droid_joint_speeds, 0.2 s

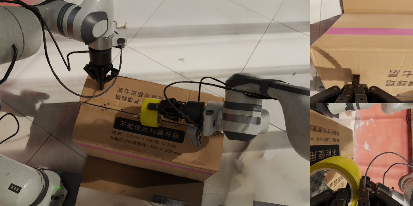R joints 18 -2 31 -148 133 126 115, 290 71 369, 6 98 -19, 1 19 98, 16. L joints -14 5 -7 -125 -6 105 -14, 385 279 290, -43 3 -90, -7 -100 0, 0. Camera -38 15 1151, 40 6 -91, 15 -99 0

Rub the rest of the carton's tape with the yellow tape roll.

[-0.04, -0.13, -0.05, -0.15, -0.07, -0.10, 0.05, 1.00, 0.00, 0.00, 0.00, 0.00, 0.00, 0.00, 0.00, 0.99]
